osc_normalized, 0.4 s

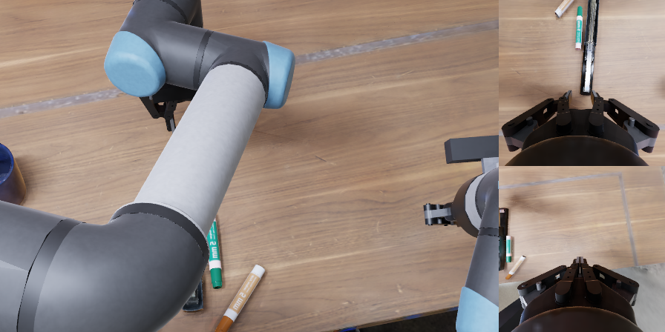R 365 -271 191, 30 -4 -95, -12 -99 1, 1. L 641 47 83, -21 1 -98, 4 100 1, 41. Camera 33 77 1138, 43 -9 -90, -20 -98 0

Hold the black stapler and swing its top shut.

[0.000, 0.000, 0.000, 0.000, 0.000, 0.000, 1.00, 0.004, 0.029, -0.010, -0.001, 0.069, -0.015, -0.27]
